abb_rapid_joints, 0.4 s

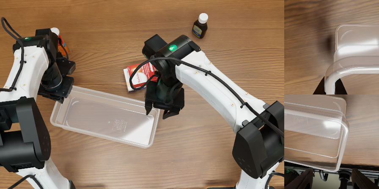R joints 35 111 95 -83 -23 42, 239 -6 152, -32 25 -91, -19 -96 -20, 47. L joints 6 111 82 -72 -4 19, 313 287 89, -19 4 -98, -27 -96 1, 9. Camera 28 37 923, 33 -1 -94, -3 -100 0
T_ROB_R: MoveAbsJ [34.9,111.0,94.5,-82.9,-23.1,42.3], vmax, fine, tool0;
T_ROB_R: g_MoveTo 47.0;
T_ROB_L: MoveAbsJ [5.5,111.1,82.2,-71.7,-3.6,19.1], vmax, fine, tool0;
T_ROB_L: g_MoveTo 8.7;

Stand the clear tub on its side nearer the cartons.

T_ROB_R: MoveAbsJ [35.2,111.9,92.7,-83.5,-24.3,46.9], vmax, fine, tool0;
T_ROB_R: g_MoveTo 45.4;
T_ROB_L: g_MoveTo 0.0;
